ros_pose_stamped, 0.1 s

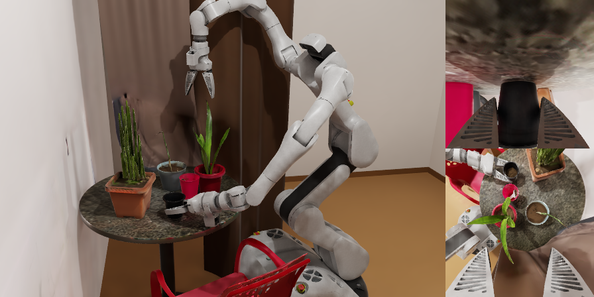R 457 -232 454, 1 -2 -100, 72 -69 2, 119. L 660 41 45, 56 -75 -37, 80 60 0, 85. Camera 1030 1619 895, -33 -88 -34, -94 35 0
right_pose: {position: {x: 0.4571, y: -0.2324, z: 0.4543}, orientation: {x: 0.920, y: 0.391, z: 0.002, w: 0.012}}
right_gripper: {position: 0.1191}
left_pose: {position: {x: 0.6601, y: 0.0407, z: 0.0445}, orientation: {x: 0.372, y: 0.738, z: -0.252, w: 0.504}}
left_gripper: {position: 0.0853}

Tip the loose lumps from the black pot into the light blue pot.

left_pose: {position: {x: 0.6583, y: 0.0380, z: 0.0405}, orientation: {x: 0.371, y: 0.737, z: -0.255, w: 0.504}}
left_gripper: {position: 0.0781}
